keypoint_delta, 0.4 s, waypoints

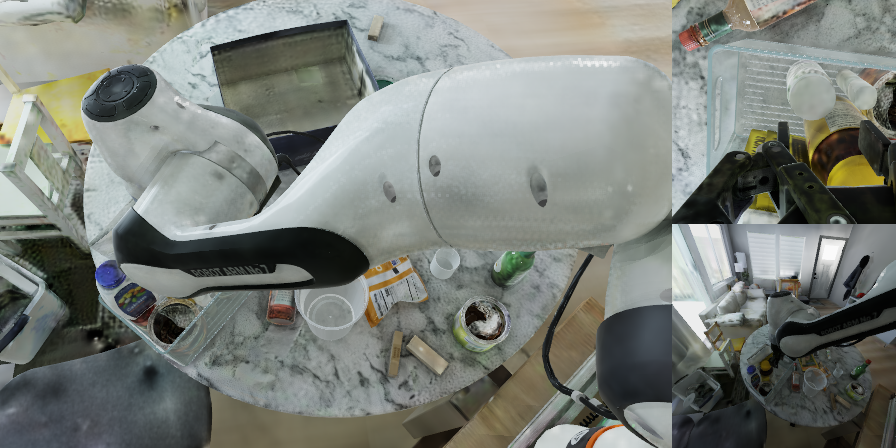R -179 665 296, 1 100 1, -48 2 -88, 53. Camera 848, 2 89 45, 100 -3 0

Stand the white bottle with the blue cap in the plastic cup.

R382423446517501487480499503
